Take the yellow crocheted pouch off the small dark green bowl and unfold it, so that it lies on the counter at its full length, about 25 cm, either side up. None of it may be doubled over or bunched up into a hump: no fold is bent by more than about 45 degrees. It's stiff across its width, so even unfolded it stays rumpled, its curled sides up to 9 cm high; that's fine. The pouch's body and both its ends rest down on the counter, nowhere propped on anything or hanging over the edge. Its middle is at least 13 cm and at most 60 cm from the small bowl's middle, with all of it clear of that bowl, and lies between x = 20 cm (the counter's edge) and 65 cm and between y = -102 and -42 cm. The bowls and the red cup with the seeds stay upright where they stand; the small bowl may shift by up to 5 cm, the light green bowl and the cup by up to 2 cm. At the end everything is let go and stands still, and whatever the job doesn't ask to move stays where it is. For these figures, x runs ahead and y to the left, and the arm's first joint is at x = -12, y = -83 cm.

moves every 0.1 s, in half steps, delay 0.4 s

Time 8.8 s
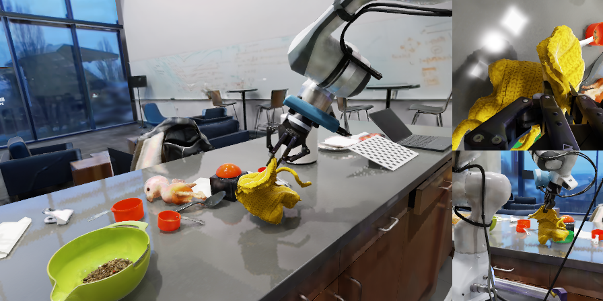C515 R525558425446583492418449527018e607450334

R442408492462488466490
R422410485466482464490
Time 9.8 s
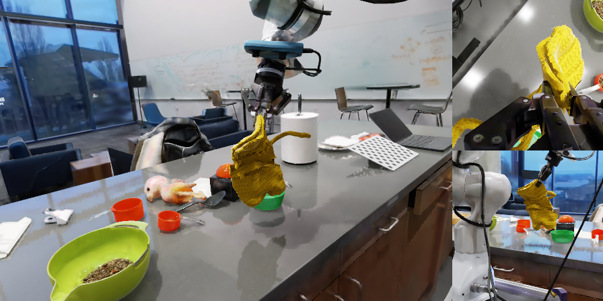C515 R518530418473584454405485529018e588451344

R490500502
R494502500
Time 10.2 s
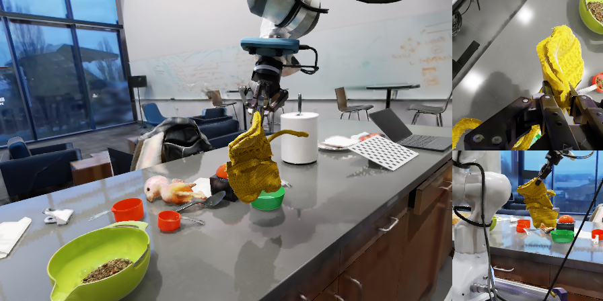C515 R516528418472584453406486530018e587451344

hold
hold
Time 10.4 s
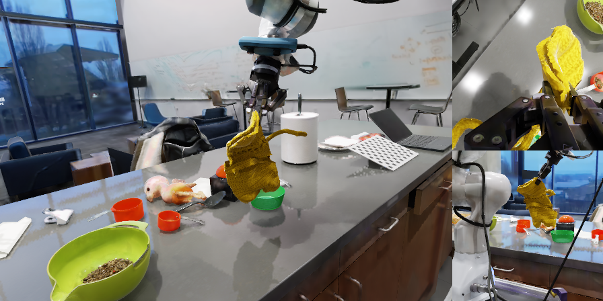C515 R515528419472584453406486531018e586451345

hold
hold
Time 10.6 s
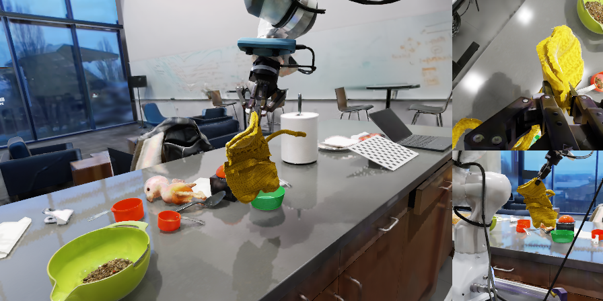C515 R515528419472584453406486531018e585451345

hold
R482502484500482500490
R466504471500466500490
R450508462502452499490
R440514464504446498490
R439520469504442498490
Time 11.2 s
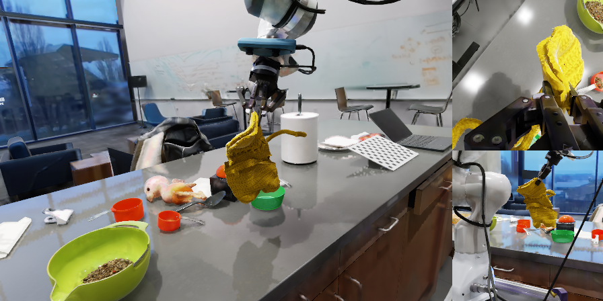C515 R515528418472583452406487531018e585451345

R443522472504440498490
R448522474504440498490
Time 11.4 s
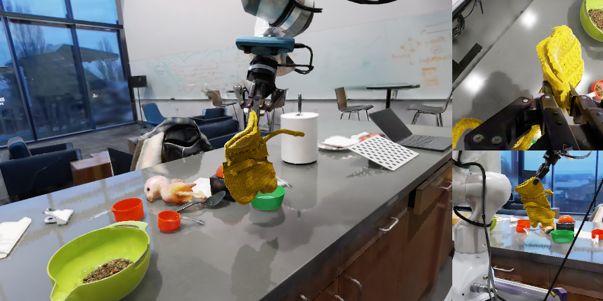C515 R512527415475583450404486524018e584452345

R451520475503440497490
R451518477505440496490
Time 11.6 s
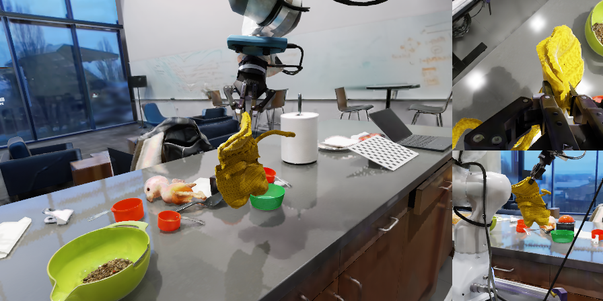C515 R507527411482583447402486512018e580453346

R452518479505438496490
R453518481506438498490
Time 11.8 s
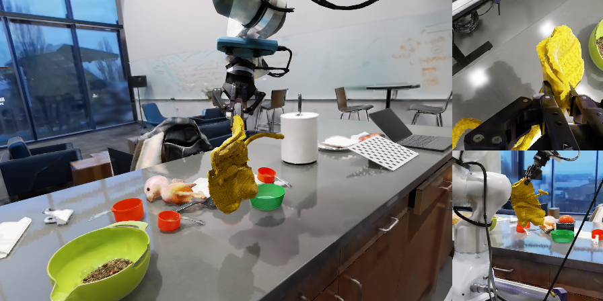C515 R502528407489583445401486499018e575454347

R453518481506438498490
R454518482506438498490
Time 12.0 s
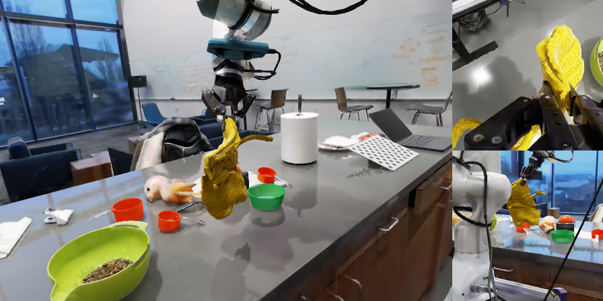C515 R498529404496582443402486486018e570456348

R452516483506438498490
R450516484506438498490
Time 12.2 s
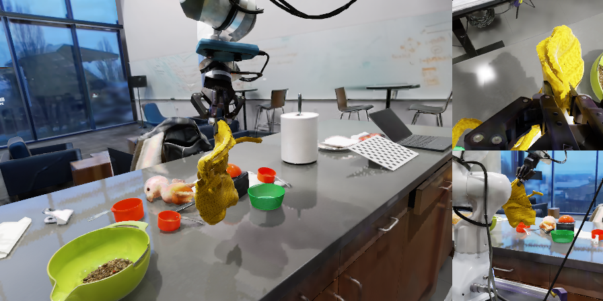C515 R493530400504582443405486472018e565458349

R448516485506438498490
R448516485505438496490
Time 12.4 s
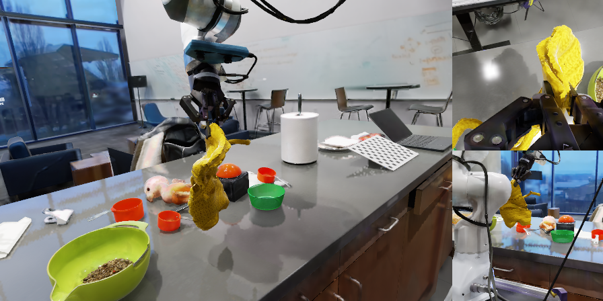C515 R489531397512582445410486459018e560460349

R446518486505438496490
R441524483504452498490
